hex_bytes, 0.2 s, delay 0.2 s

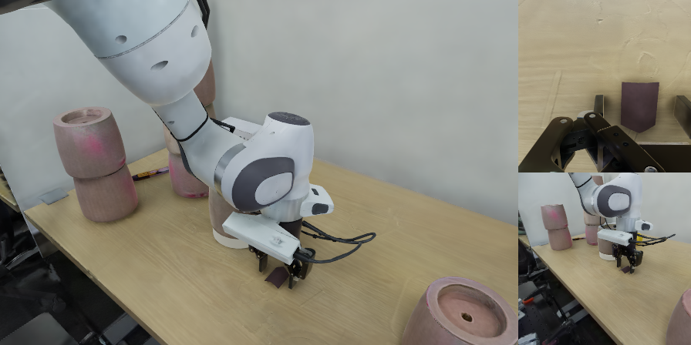R 38 547 480, -4 100 -5, -81 0 59, 68. Camera 556, 0 52 85, 100 0 0

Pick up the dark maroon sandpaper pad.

7FC8007FD8008008003BD
